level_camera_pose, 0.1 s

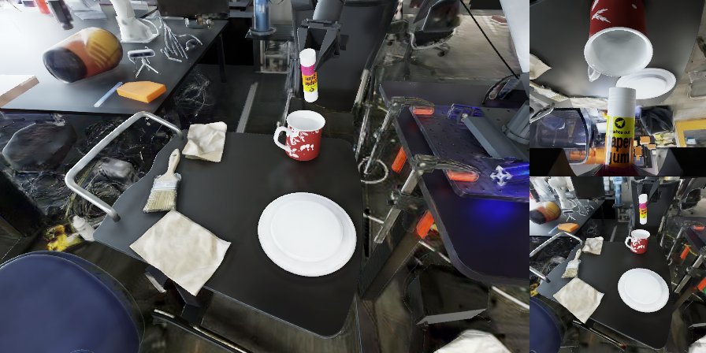R 88 203 534, -27 76 -60, 91 -1 -42, 27. Camera 438, 0 70 71, 100 0 0
R522551383473576440591499458027

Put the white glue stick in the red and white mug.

R522558384474576440591498458015
